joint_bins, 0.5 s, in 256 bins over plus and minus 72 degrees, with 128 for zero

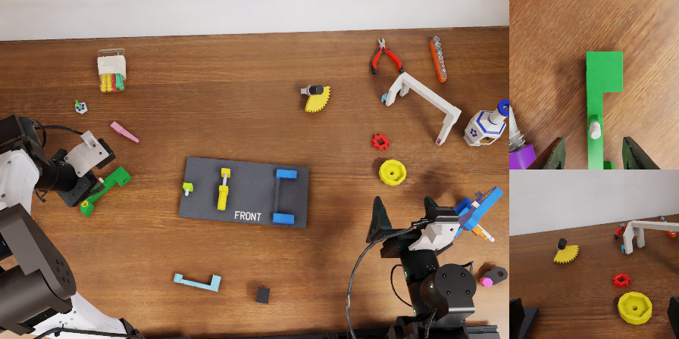R joints -1 1 4 -12 -3 7, 240 -246 177, 99 2 -17, 0 -99 -13, 94. L joints 25 107 72 -48 19 74, 348 354 59, 22 -26 -94, -76 -65 0, 38. Camera 33 35 906, 36 -2 -93, -4 -100 1

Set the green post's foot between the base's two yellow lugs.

128 128 128 128 128 128 255 127 130 125 133 128 127 101
